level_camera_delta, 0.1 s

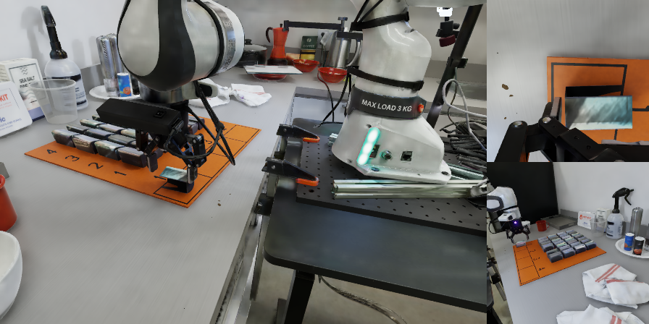R -128 316 482, 0 100 0, -93 0 38, 88. Camera 350, 3 50 87, 100 -5 0

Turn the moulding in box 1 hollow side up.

R502500502500499500501
